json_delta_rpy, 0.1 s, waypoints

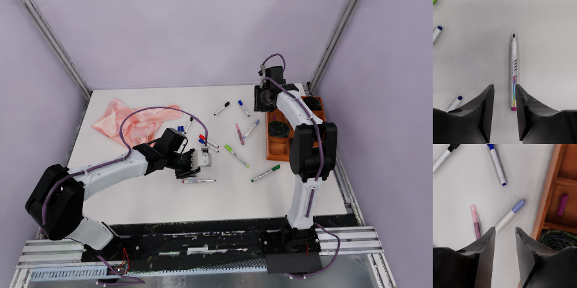R 513 -247 126, 62 13 -78, 6 -99 -12, 26. L 251 21 84, 11 -67 -74, -99 -2 -13, 26. Camera -126 -48 864, 54 -2 -84, -4 -100 0

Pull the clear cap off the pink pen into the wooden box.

{"right": {"position": {"x": -4.1, "y": 24.6, "z": 10.8}, "rotation": {"roll": -1.8, "pitch": -3.8, "yaw": 1.4}}, "left": {"position": {"x": 0.1, "y": 0.9, "z": -2.2}, "rotation": {"roll": 0.2, "pitch": 0.6, "yaw": 0.5}}}
